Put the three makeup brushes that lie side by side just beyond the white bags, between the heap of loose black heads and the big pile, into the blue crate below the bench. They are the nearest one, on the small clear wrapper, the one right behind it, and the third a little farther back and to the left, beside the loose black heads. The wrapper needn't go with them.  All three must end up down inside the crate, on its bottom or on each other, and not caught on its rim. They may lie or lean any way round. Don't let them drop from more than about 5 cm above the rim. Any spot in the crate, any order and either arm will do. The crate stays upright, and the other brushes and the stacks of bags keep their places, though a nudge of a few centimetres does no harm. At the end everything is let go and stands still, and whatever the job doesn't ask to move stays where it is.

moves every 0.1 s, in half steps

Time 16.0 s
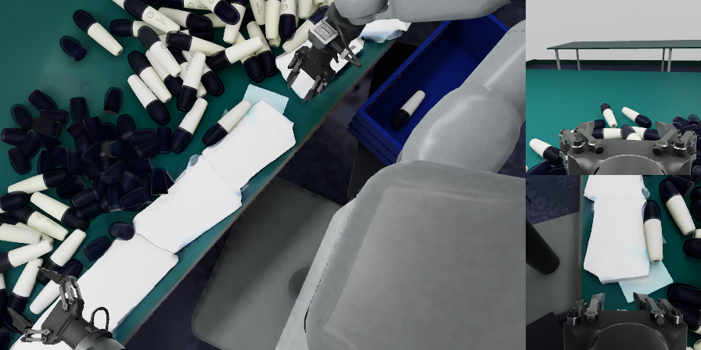C580 R518785339469589467428500569045e612661342 L388748236420527553555500583090e522744153

R453498484501498502500
R440498482504500500500
R423494474505498501500
R451496480
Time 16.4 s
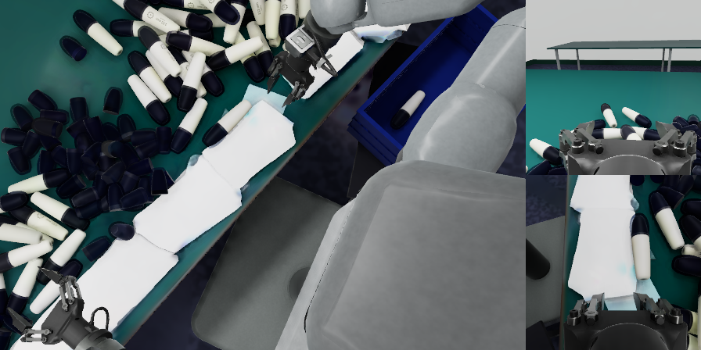C580 R506785336468590470428497570045e604662349 L388748236420527553555500583090e522744153

R454498481503498501500
R440502482506500499500
R429500475506496499500
R453500479504496500500
